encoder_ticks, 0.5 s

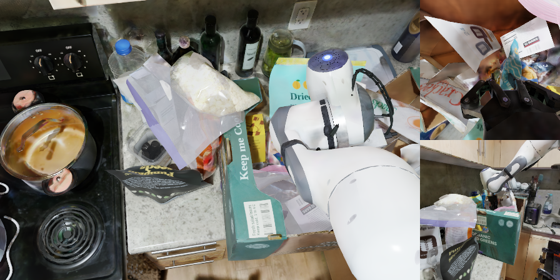R joints 2 21 -8 -106 -23 122 -5, 607 -142 204, -10 -37 -92, -22 91 -35, 45. Camera 217 167 1011, 44 3 -90, 9 -100 1
2070,2286,1953,840,1787,3437,1989,45

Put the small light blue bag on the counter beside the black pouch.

2073,2283,1949,837,1788,3436,1983,44
